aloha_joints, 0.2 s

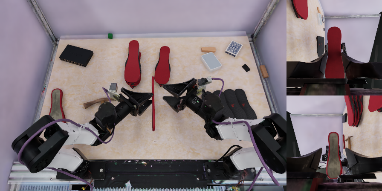R joints 31 78 16 60 -13 88, 275 -53 191, 71 71 -3, -2 -3 -100, 88. L joints -43 79 15 62 2 -89, 249 23 188, 71 -70 -3, 1 -3 100, 54. Camera -165 15 956, 49 3 -87, 1 -100 -3
[-0.753, 1.380, 0.267, 1.090, 0.031, -1.550, 0.62, 0.548, 1.358, 0.283, 1.055, -0.235, 1.540, 1.00]

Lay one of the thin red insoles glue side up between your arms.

[-0.760, 1.370, 0.282, 1.094, 0.025, -1.556, 0.34, 0.555, 1.359, 0.291, 1.079, -0.220, 1.536, 1.00]
